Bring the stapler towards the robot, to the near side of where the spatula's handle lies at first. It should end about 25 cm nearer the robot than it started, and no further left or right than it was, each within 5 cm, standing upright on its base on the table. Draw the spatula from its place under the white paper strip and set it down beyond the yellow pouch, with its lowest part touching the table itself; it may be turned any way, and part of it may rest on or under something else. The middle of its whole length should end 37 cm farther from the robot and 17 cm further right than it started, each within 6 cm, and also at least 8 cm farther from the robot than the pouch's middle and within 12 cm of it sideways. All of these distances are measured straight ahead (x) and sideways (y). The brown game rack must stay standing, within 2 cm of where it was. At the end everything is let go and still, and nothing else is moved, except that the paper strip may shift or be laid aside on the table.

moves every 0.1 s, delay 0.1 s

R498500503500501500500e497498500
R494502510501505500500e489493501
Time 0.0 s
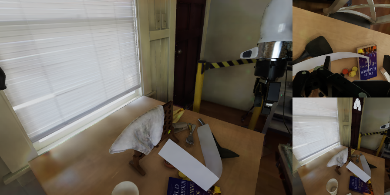C527 R594574354492597477462475411088e696486303

R488504523501510499500e476485504
R480508538502517498500e459476508
R473513553502522497500e441468515
R467519566502527496500e424463524
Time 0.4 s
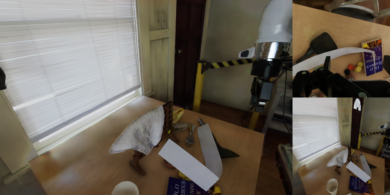C527 R591575362488597481452477416088e690483304

R465527578502531495500e410462535
R465537587501533494500e401466547
R467548593501534494500e397474560
R471558596500535494500e398484572
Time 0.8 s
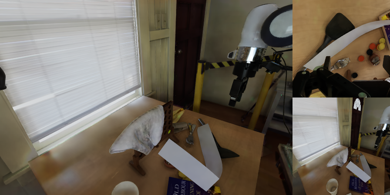C527 R584583385485598489427482434088e670475312

R477568596500535495500e404496581
R483574593499535496500e413508586
R489578587499533497500e424518587
R494578578499531498500e437526584
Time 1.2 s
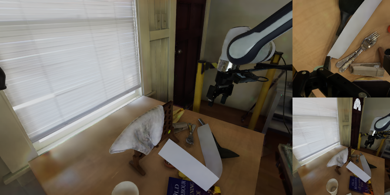C527 R582602411486599495409486462088e647474331

R497574568499528499500e449531577
R499565556499525500500e462532567
R498552543499520501500e473529554
R496535530499515501500e483522537
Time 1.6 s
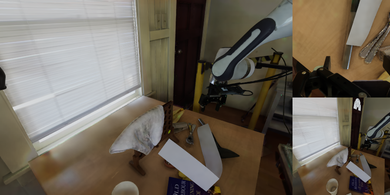C527 R585623427488599498402488485088e635480349

R492519519500509502500e490514522
R490507511500506502500
R490500507500504502500
R491498505500503502500
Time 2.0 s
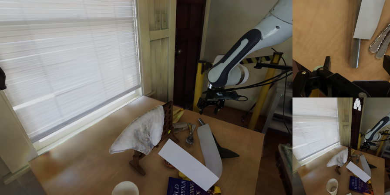C527 R585628431488599499401488491088e632484356

R493498504500503502500
R494499503
R495500503
R497500502
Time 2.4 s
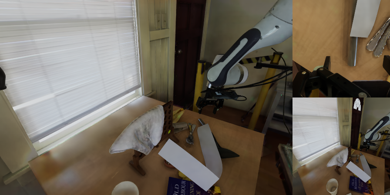C527 R583627432486599499401486493088e632484356

R498501502
hold
hold
hold
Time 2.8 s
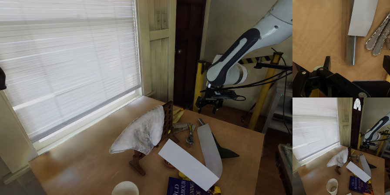C527 R583627432486599499401486494088e631484356

hold
hold
hold
R498514499500500500460
R497525499500499500460
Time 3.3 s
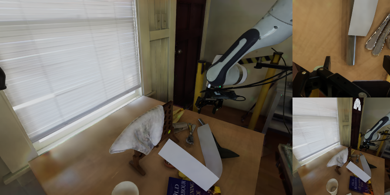C527 R583628432486599499401486494084e631485358

R496533499500499500461
R497528500500499499471
R497525501500498500481
R497520502500498500490
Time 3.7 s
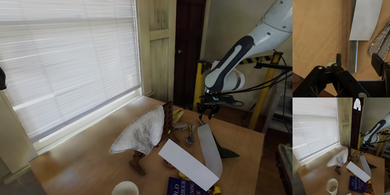C527 R582636431486599499401486495046e628488361

R497517502
R497515502
R498513502
R499511502
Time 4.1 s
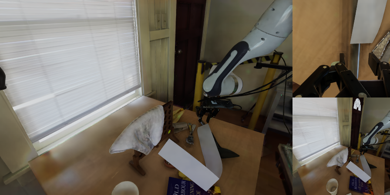C527 R581641431487599499401487496045e626491364

R499510502
R499510502
R499510502
R500507502
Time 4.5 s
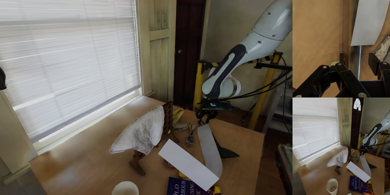C527 R580643432487599499401487496045e625493366

R500504501
R501502501
hold
hold
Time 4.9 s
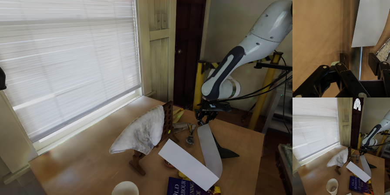C527 R580645432487599499401487496045e625494367

hold
hold
hold
R500500500500499500460
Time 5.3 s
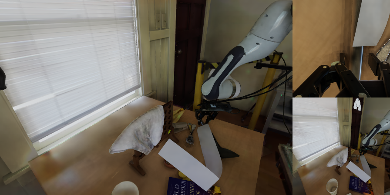C527 R580645432486599499401486493045e625494367

R500500500500500500460
R500500500500500500460
R500500500500500500468
R500500500500500500477
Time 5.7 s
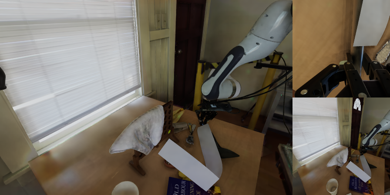C527 R580645432486599499401486493022e625494367

R500500500500500500478
R500500500500500500479
R500500500500500500479
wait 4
R511497509
R523495517
R532492526
R536490531
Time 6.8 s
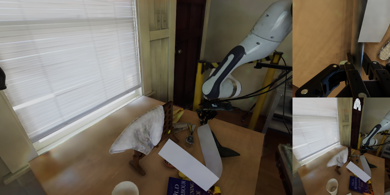C527 R584644436486599500401486493021e627494368

R528472532499502500490
R518454531498505499490
R507436529498507499490
R501424525498509499490
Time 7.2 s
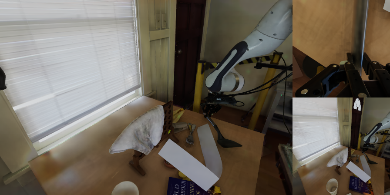C527 R591637447484599501401484497021e631492368

R501439514498507498490
R503461503498505497490
R505482495498503496490
R507495492497502495490
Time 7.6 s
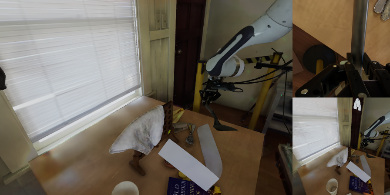C527 R590622453482598503402482501021e633488363

R507499492497502495490
R508499492498502495490
R506498495499502497490
R504497496
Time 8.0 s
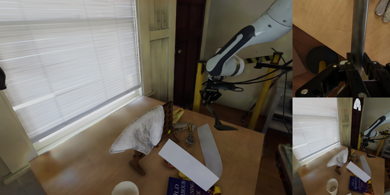C527 R591623451485599501401485502021e633488363

R502496497
R502496497
R501496497
R501497498
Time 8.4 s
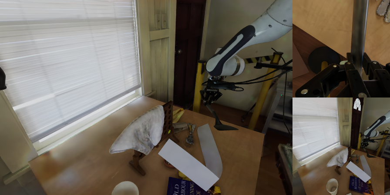C527 R591622451486599501401486503021e633487362

R500499498
hold
hold
hold
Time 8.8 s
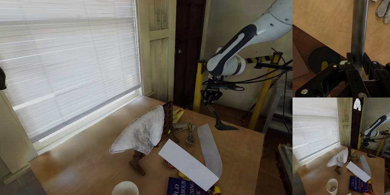C527 R592622450486599501401486503021e633487361

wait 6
R496500516500506500490
R492499531500512500490
R490498538500515500490
R488500546499518499490
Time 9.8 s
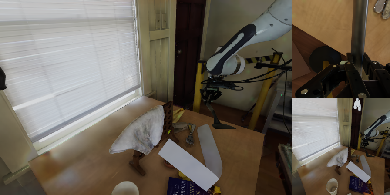C527 R590620454485599503402485511021e633488363

R486502550498521499490
R487504545498518499490
R483505546499520499490
R480505547499523499490
